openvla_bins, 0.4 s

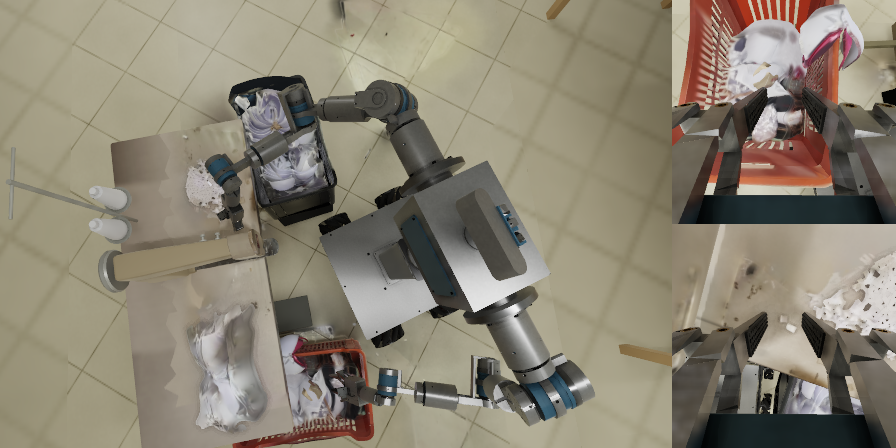R -392 -5 1367, -26 31 92, -52 -84 14, 47. L -9 626 1417, -47 22 86, -16 -97 17, 46. Base. Camera 1394, 0 -16 -99

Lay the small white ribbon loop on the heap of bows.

127 131 131 128 128 128 132 128 128 128 128 128 128 131 128 128 128
